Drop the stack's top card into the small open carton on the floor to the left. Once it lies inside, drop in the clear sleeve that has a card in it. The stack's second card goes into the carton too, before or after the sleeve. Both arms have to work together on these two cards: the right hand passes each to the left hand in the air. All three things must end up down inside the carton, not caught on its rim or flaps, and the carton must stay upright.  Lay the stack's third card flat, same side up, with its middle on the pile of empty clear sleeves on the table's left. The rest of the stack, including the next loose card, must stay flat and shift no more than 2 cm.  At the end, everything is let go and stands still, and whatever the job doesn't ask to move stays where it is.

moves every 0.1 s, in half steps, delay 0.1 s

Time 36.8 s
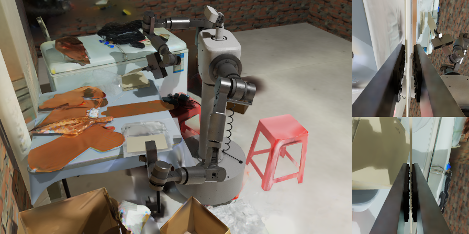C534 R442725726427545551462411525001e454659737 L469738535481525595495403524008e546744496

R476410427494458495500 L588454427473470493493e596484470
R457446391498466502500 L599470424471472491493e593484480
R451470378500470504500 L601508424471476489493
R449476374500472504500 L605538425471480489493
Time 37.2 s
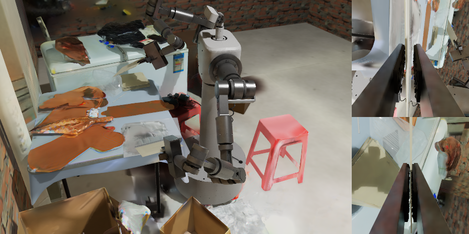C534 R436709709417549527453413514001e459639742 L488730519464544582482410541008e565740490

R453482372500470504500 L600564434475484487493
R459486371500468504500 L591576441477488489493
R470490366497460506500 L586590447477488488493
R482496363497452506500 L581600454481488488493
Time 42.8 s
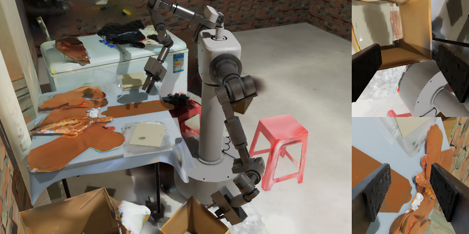C534 R454725647458567439462426444042e461630757 L544808494459583538441445559060e599765533

done
